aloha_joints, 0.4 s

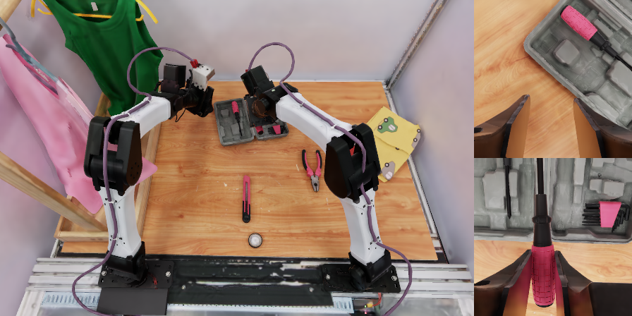R joints 33 127 111 -41 12 17, 460 -31 107, 56 13 -82, 22 -98 0, 21. L joints -12 121 90 -8 21 15, 536 144 103, 64 -49 -59, -60 -80 2, 41. Camera -118 11 854, 51 3 -86, 2 -100 -2
[-0.207, 2.109, 1.563, -0.131, 0.368, 0.268, 0.47, 0.583, 2.216, 1.939, -0.710, 0.206, 0.288, 0.24]

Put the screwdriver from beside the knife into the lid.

[-0.207, 2.109, 1.563, -0.131, 0.368, 0.268, 0.47, 0.604, 2.410, 2.253, -0.793, 0.250, 0.324, 0.00]
